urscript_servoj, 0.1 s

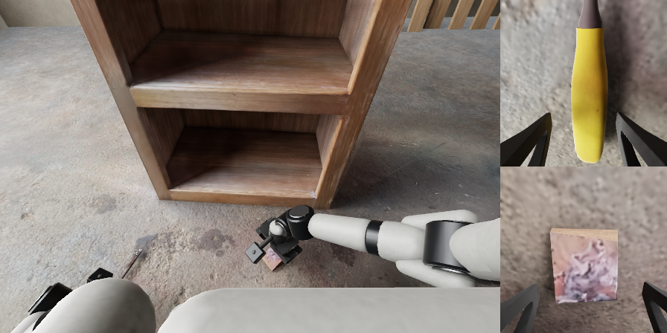R joints -24 17 -67 -72 -53 14 -61, 420 -27 37, -1 -2 -100, 79 62 -1, 89. L joints 46 60 22 -115 8 56 -25, 222 481 44, 7 20 -98, -34 -92 -21, 55. Torso joints 54. Base. Camera 64 58 770, 70 0 -71, 0 -100 0
servoj([-0.4214, 0.2954, -1.1639, -1.2575, -0.9188, 0.2484, -1.0595]) # right
rq_move(3) # right
servoj([0.8031, 1.0403, 0.3899, -2.0137, 0.1350, 0.9725, -0.4376]) # left
rq_move(99) # left
set_torso([0.054])
set_base([0.000, 0.000, 0.0000])

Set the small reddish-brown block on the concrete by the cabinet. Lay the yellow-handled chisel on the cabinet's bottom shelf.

servoj([-0.4108, 0.2795, -1.1557, -1.2276, -0.9302, 0.2365, -1.0453]) # right
servoj([0.7788, 1.0287, 0.3595, -1.9846, 0.1234, 0.9539, -0.4273]) # left
rq_move(95) # left
set_base([0.000, 0.000, 0.0002])
